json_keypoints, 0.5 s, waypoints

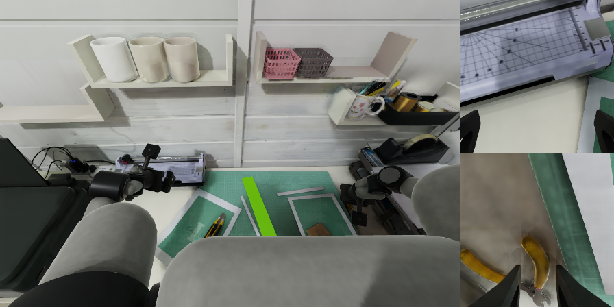R 416 -427 20, 22 -27 -94, 33 93 -19, 27. L 446 301 143, 64 -17 -75, -25 -97 1, 90. Base. Camera 62 60 656, 70 -1 -71, -1 -100 0
{"right": {"points": [390.4, -394.4, 132.9, 408.6, -448.3, 24.7, 423.9, -405.2, 15.8]}, "left": {"points": [369.4, 322.0, 232.7, 432.0, 248.1, 143.1, 459.7, 354.2, 141.9]}, "base": [0.0, 0.0, 0.000]}

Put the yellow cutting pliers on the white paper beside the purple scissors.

{"right": {"points": [391.0, -395.2, 128.9, 409.5, -449.1, 20.8, 424.9, -406.1, 11.9]}, "left": {"points": [369.5, 321.9, 232.6, 432.1, 248.0, 143.1, 459.7, 353.8, 141.8]}, "base": [-0.2, -0.3, 0.000]}
